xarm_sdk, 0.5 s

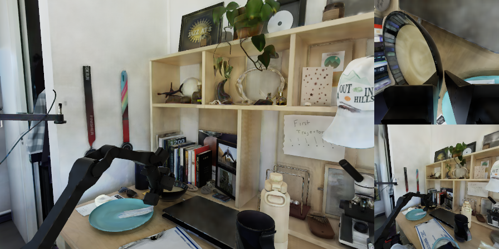R 529 208 73, 44 27 -86, -73 -45 -51, 6. Camera 17 -568 507, 65 75 -11, 76 -65 0
arm.set_servo_cartesian([528.9, 207.9, 72.6, -149.1, -0.2, -58.6])
arm.set_gripper_position(55)

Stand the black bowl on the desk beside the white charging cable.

arm.set_servo_cartesian([535.1, 205.8, 67.2, -148.8, 0.2, -58.8])
arm.set_gripper_position(0)
